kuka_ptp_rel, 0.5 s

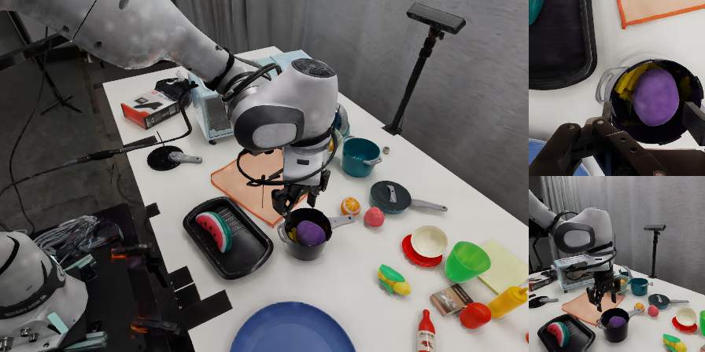R joints 0 13 -11 -122 3 136 70, 562 -109 140, 1 0 -100, 99 11 1, 69. Camera 285 -463 690, 33 63 -71, 88 -47 0

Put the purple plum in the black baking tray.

PTP_REL {A1 -1.00, A2 3.15, A3 -0.29, A4 6.03, A5 0.74, A6 -3.36, A7 -0.74}
GRIP(68.3)
